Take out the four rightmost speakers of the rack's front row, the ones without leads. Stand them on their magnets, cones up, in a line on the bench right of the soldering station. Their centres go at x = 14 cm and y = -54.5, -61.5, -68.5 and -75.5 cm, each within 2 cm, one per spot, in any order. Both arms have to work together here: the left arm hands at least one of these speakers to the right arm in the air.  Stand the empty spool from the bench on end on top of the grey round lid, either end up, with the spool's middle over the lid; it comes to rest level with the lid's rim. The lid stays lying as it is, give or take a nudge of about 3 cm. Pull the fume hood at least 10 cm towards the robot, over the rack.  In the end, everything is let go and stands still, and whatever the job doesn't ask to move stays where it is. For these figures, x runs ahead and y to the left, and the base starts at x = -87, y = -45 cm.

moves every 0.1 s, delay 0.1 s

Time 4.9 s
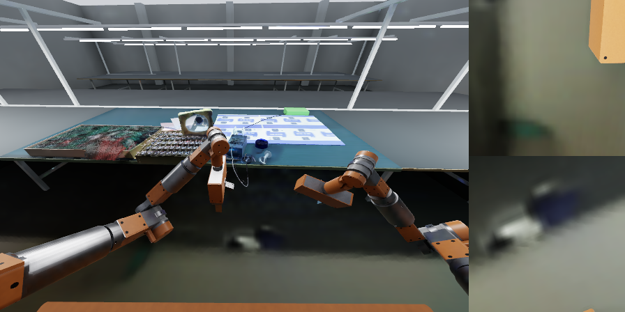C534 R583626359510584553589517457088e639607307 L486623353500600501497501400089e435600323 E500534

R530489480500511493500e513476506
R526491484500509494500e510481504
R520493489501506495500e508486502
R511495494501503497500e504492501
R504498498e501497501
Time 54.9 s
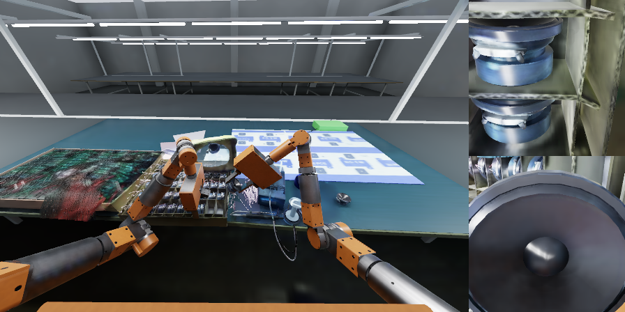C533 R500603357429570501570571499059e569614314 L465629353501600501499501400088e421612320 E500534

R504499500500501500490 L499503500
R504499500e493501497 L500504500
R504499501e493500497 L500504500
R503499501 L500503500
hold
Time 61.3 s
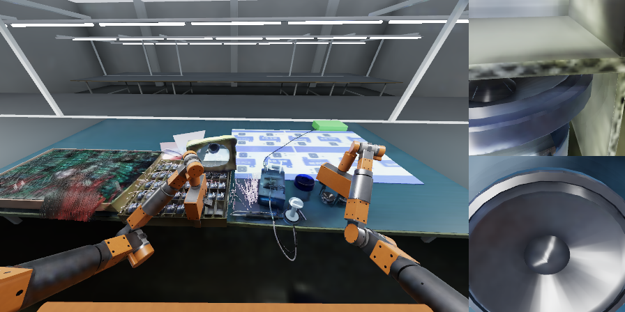C533 R618646377500600501553501415059e600616315 L466641351500600494498494400090e419617317 E500534

R500500500499500500515 L501487500495500500500
R500500500499500500515 L501488500494500500500
R500500500500500500511 L500489500494500500500
L501488500494501500500
R500494500 L501494504496501500484
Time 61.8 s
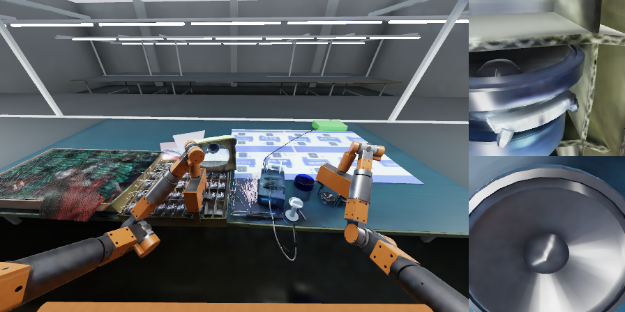C533 R618646377500600500553500415073e600616315 L466635351500599484498484401090e422611321 E500534

R500488500 L501499507499500500484
R501486501 L500501507500500500467
R501487501 L500501508500500499472
R500486501501500500500 L500500507500501500460
R500486500502500501500 L500500505499501500460
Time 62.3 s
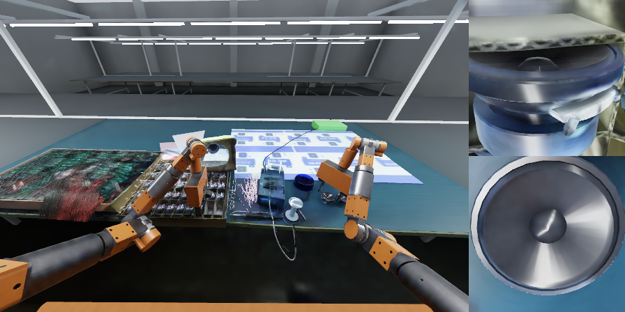C533 R616640378499600500553501415073e600613317 L466635355500598483497483402059e423608323 E500534

R500486500503500502511 L500494504500500500460
R500486500503500502511 L500489504500500500460
R500487501504501502505 L501486503500500500460
R500487501505501503500 L501485502
R500486500506501504500 L501486501
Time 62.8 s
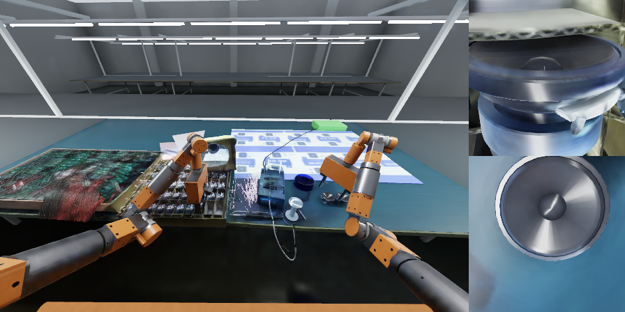C533 R616633378495600507552509415083e601612318 L466631356499598482497482402059e424605324 E500534

R500486500506501503500 L500486501
R500487501506501503500 L501486501
R500487501506501504500e506501498 L501486501501500498490
R500487500507501504500e506501498 L502485501502499494490
R501487500507501504500 L503486501502499490490
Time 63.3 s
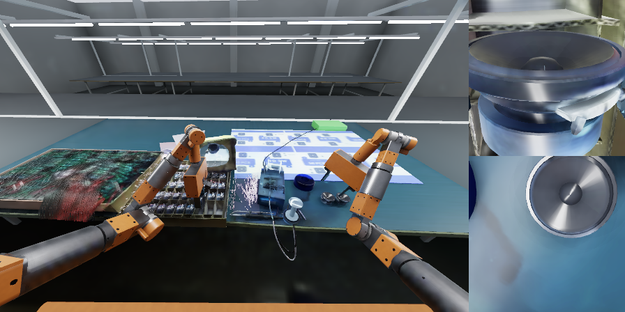C533 R616625378489597520549523416083e602612318 L467623357504598483496483402059e424603325 E500534

R500487500506501504500 L503489500503499486490
R500487500506501504500 L503491500503498483490
R500487501507501504500 L504494500503498482490
R500487501507501504500 L504495500504498482490
R500492500504501502500 L501498500502499490490
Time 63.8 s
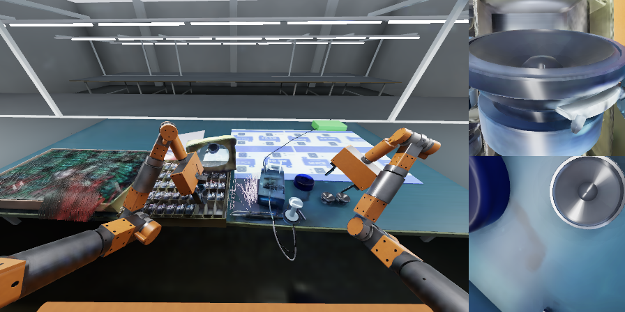C533 R617618378483593532545537419083e602612318 L469618357534594490495491401059e420608322 E500534

R499493500503501502500 L501499500501499491490
R499491500504501503500 L503497500503498488490
R500492500504501503500 L502497500502498489490
R500492500504500502500 L502497500502499490490
R500492500504500502500e505501498 L502497500502499489490
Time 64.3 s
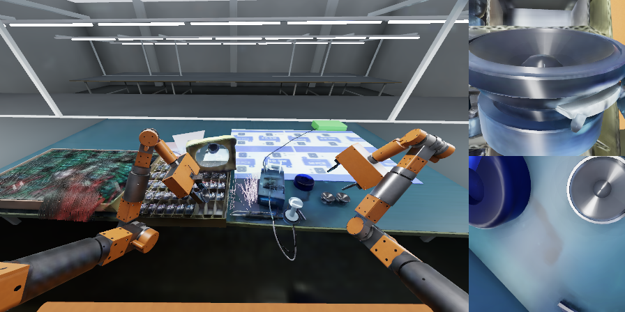C533 R617614378479590539542544421083e602612318 L470616357551586494496495400059e418615318 E500534

R500493501503501502500e506501498 L502498500502499490490
R500495500502501502500 L501498500502499492490
R500495500503500502500 L501498499501500493490
R500495500503500501500 L502498500501500493490
R500495500502501501500 L502498500501499494490
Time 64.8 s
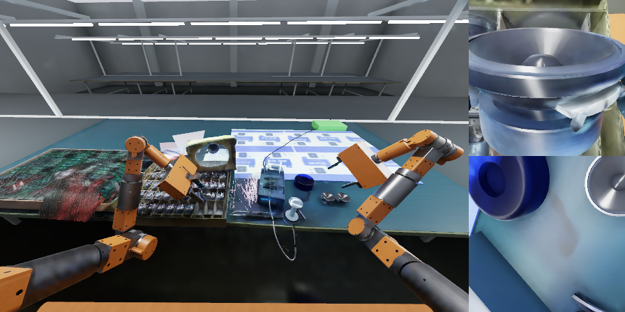C533 R616610379476587544540550423083e603612317 L471615357564577497496499400059e416620314 E500534

R500496500502501501500 L501499500501499494490
R500496500502500501500 L501499500501499495490
R500496500502500501500 L501499500501499495490
R500497500 L501499500501500496490
R500497501501500501500
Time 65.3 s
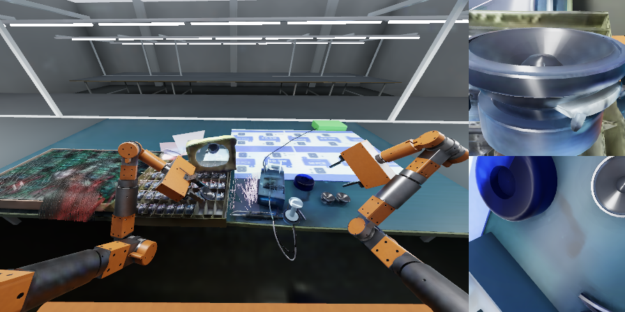C533 R617609378476585547539553425083e603612317 L471615357571571499497501400059e416623311 E500534

R500497501501500502500e506501498
R500497500502500501500e507502497
R501497500502501500500
R500497500501501501500
R500496500501500501500
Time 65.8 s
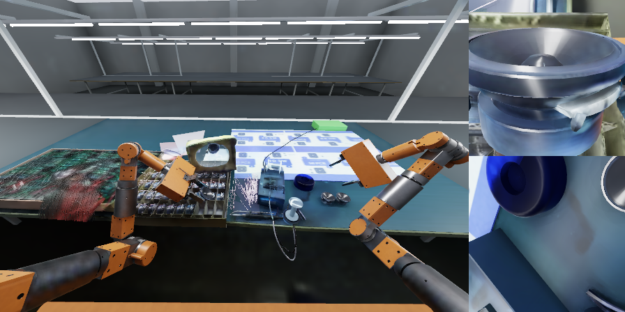C533 R616607379474583550537556426083e604613317 L471615357571571499497501400059e416624311 E500534

R500496500502500501500
R500497500
hold
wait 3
R486500505501496500500e494501500
R446503516502486500500e477503500
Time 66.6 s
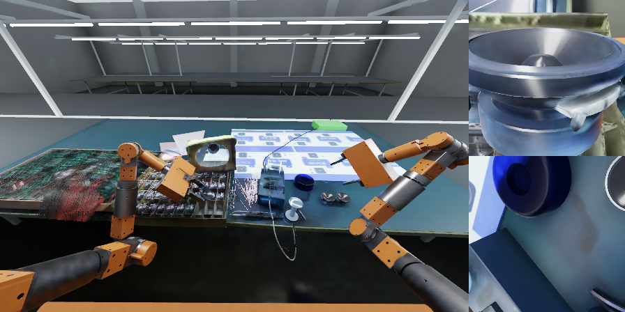C533 R615606379473581552538558428083e599613317 L472615357571571499497501400059e416624311 E500534

R394507524503474499500e457506499
R347509518504464500500e441507496
R316510498504458503500e431506491
R388506491502475502500e458503493
R386504474501476503500e458501490
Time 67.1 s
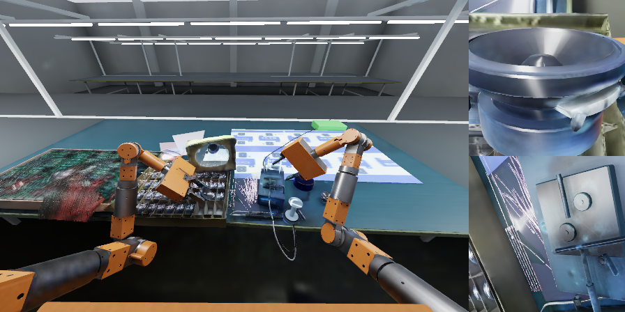C533 R545609385446577533568563463083e577615315 L471615357571571499498501400059e416624311 E500534

R340502451501466506500e443500484
R395503461499477504500e461499488
R417501458499482504500e468498488
R404499445499479505500e464498485
R428500452499484503500e471498488
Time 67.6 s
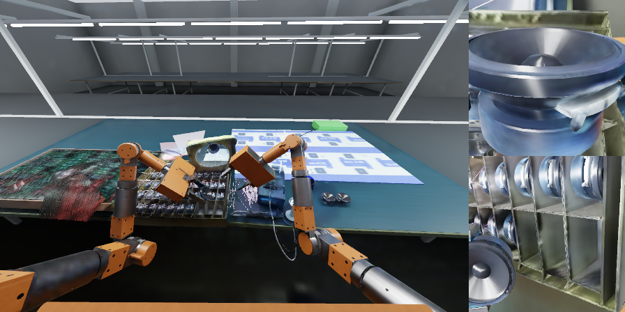C533 R485609361430571505571571496084e559615309 L471615357571571499497501400059e416624311 E500534

R473500481499494501500e489499495
R495500497
hold
hold
hold
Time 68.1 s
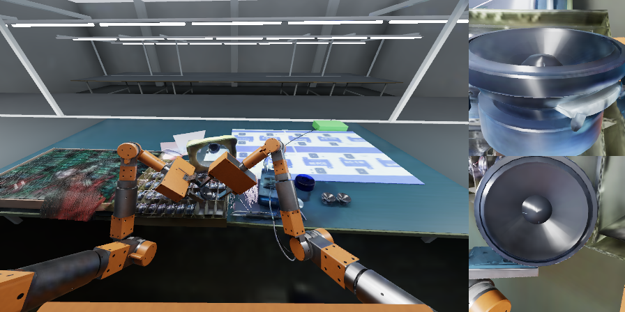C533 R478609356429570501570571499084e552614307 L471615357571571499497501400059e416624311 E500534

R496503500
R491505501
R489506501500500500493
R489507500500500500493
R490508500500500500495
R491509500
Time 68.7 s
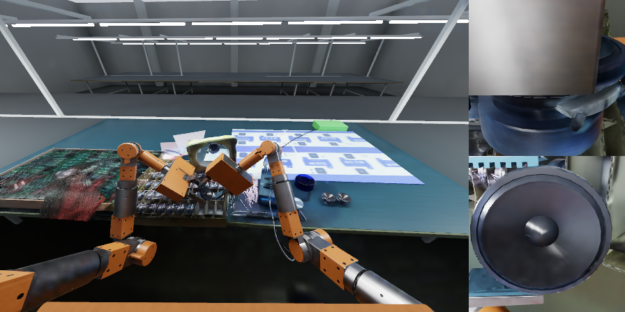C533 R474613358429570502570571497078e551615306 L471615357571571499497501400059e416624311 E500534

R491510500
R491509500
R495505499500499500492
R498502499500499500492
R500500500500500500460
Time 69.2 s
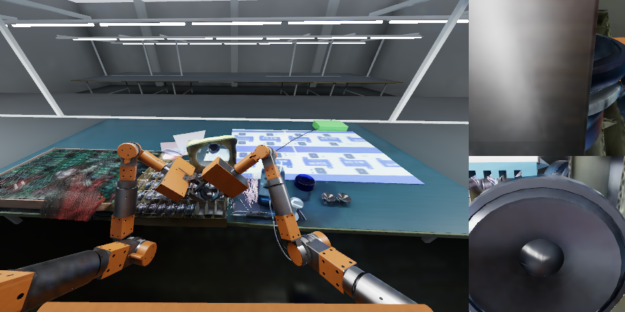C533 R471616358429570501570571498071e550616304 L471615357571571499497501400059e416624311 E500534

R500500500500500500460
R500500500500500500460
R500500500500500500460
R500500500500500500460 L500500500500500500531
R500500500500500500460 L500499500500500500531
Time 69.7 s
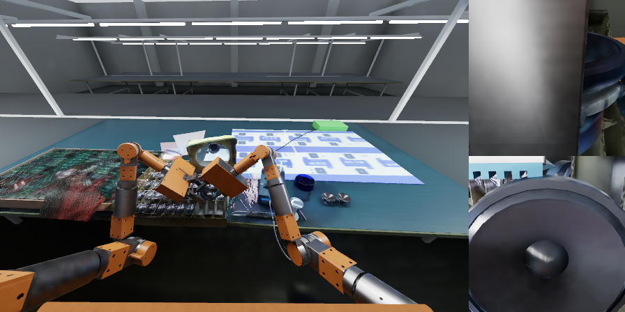C533 R471616358429570502570571498059e550615304 L471615357571571499497501400069e415624311 E500534

R504496500 L495501500500500500526
R508491500 L490504500500500500513
R510490500 L488506500500500503500
R510490501 L488506499500500506500
R511491501 L488506498500500511500
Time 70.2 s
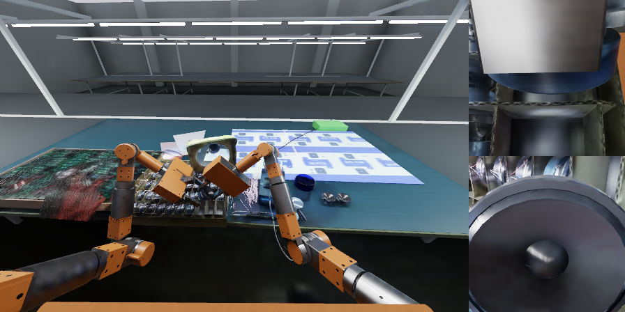C533 R474613357429570501570571498059e551615305 L467617357568573499497501400088e414623311 E500534

R511490501 L489507497500500515500
R511491501 L491507497501500516500
R511492500 L492507497501500516500
R512493500 L491507496501500517500
R512493501 L491507496500500517500
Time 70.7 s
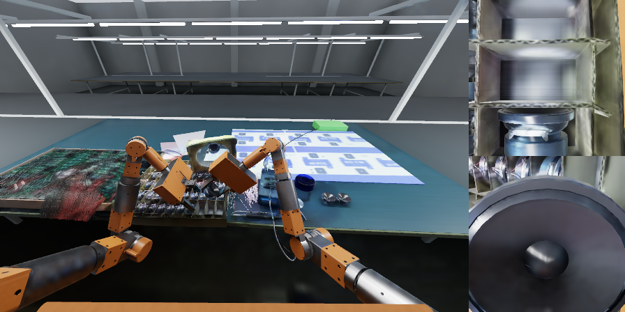C533 R480609357429570501570571498059e553614307 L462622355543590500497501400088e413619315 E500534

R507495501 L495504498500500510500
R506495501 L496503499501500509500
R508495500 L493505498500500512500
R508495501 L494504498500500510500
R507496501 L495504498500500509500
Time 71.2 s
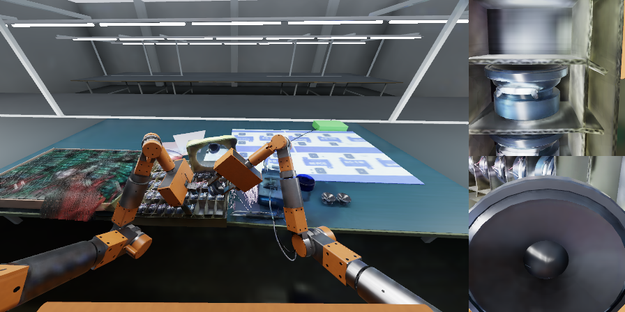C533 R484606357429570501570571498059e555613309 L458624354523597500497501400088e413616318 E500534

R507497501 L495504498500500510500
R507497501500501500490 L496503498501500509500
R506497501 L496503498501500508500
R505497500 L497504499500500506500
R505497500 L498504499500500504500
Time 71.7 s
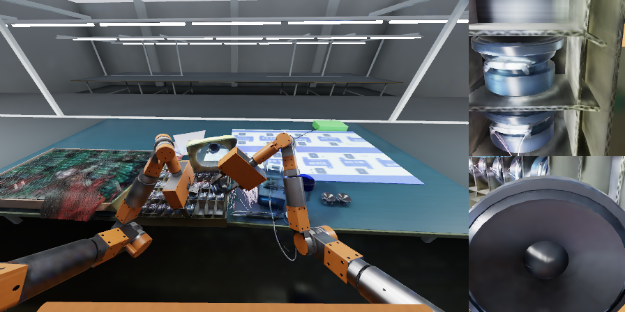C533 R487605357429570501570571498059e556613310 L456627353508600501497501400088e414614319 E500534

R505498501500501500490 L498503499500500504500
R504498501e496499498 L498503499500500504500
R503498501e495499498 L498503499500500503500
R503498500 L499503499500500503500
R503499500 L499502500
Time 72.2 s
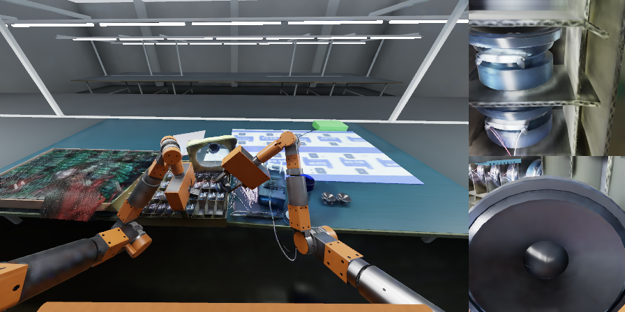C533 R490604358429570502570571497059e556613310 L455628352502600501497501400088e414613320 E500534

R503499501500501500490 L499502500
R503499501 L500502500
R503499500 L500503500
R503499500 L500503500
R503499501500501499490 L500503499
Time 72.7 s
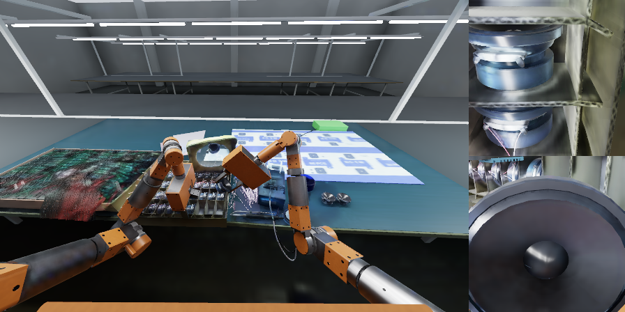C533 R491603358429570503570571497059e556613310 L455629353501600501497501400088e414614320 E500534

R503499501 L500503500e495499501
R504498500 L500503500e495498501
R504499500 L499503500500500501500
R502499501e496500497
Re495500497
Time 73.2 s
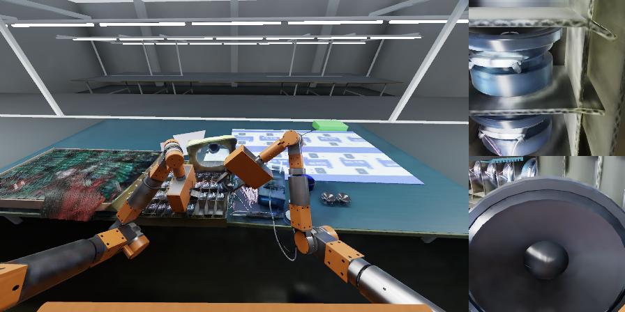C533 R493603359430571503571570496059e557613310 L455631352501600501496501400088e413614320 E500534

hold
hold
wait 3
R507500505501503500490e501501500
R527499519503508499490e507501502
R553498535504515497490e514499507
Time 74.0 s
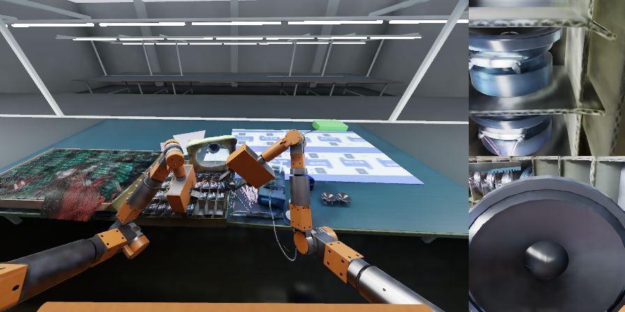C533 R497603361430571508571570494059e558613311 L455631352501600501496501400088e413614320 E500534

R579497546504522495490e520498510
R601497547503527494490e525497511
R617498541502530495490e529497512
R626500529500532496490e530497511
R625503514497532497490e530496510
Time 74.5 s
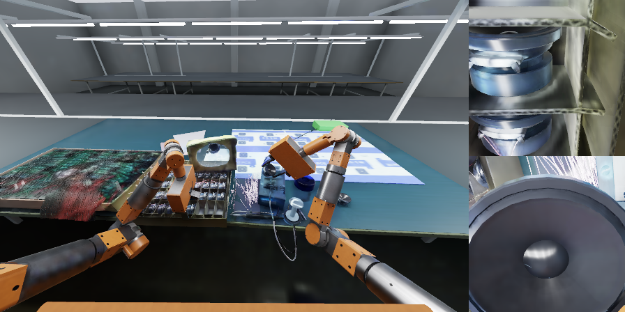C533 R553603383452577542567563460059e570612315 L455631352501600501496501400088e413614320 E500534

R615504500496530499490e529496509
R596505490495526500490e525497507
R571505486496520501490e519497505
R541503490498512501490e511499502
R515501496499504500490e505500501
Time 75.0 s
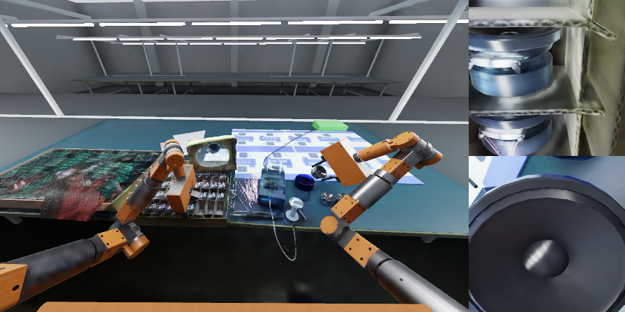C533 R598606379472581552544558432059e581611318 L455631352501600501496501400088e413614320 E500534

R503500499
hold
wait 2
R500506500497500499490 L499504499
R500511500495499497490 L498508498
R500513500494499496490 L498511498
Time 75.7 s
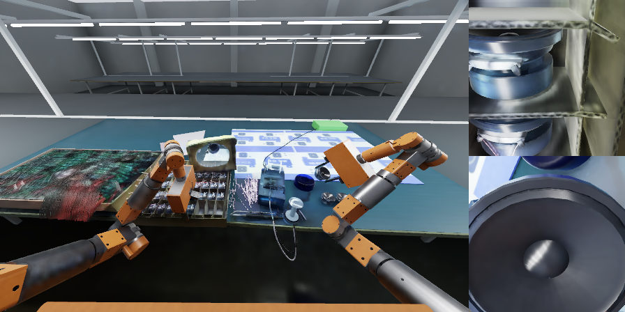C533 R598608379474583549545555430059e582611318 L454632352500600501497501400088e412615319 E500534

R501513500494499496490 L499511499
R501513500494499496490 L499511500
R501513500493499496490 L500510501
R501513499493499497490e509503499 L500506494
R501513499494499497490e509504498 L499501488
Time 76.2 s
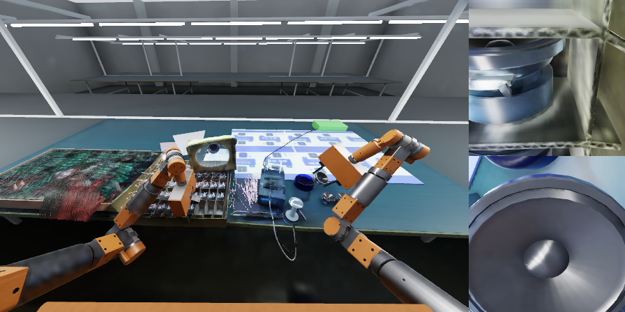C533 R598615379479590538550543425059e584612318 L455637351501600501497501400088e410617317 E500534

R502514500494499496490 L500501492
R501513500494499496490 L500502498
R501513499494499496490 L500502505
R501513500494499496490 L500502510
R500513500493499496490 L500506507
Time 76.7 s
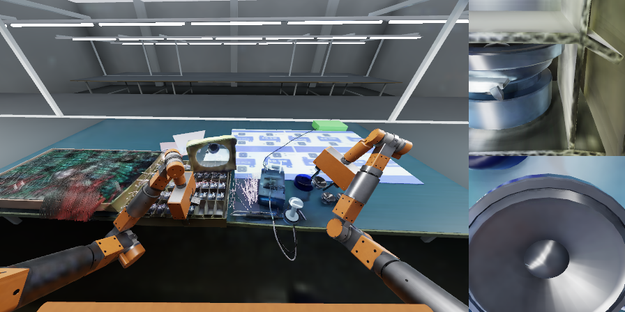C533 R599623379486596525555529422059e586613318 L454639352501600501497501400089e410619316 E500534

R500513500493499497490 L500511502
R501513500494499497490 L499513499
R501512499494499496490 L499513499
R501513499494499496490 L500514500
R501513500494499496490 L500514500
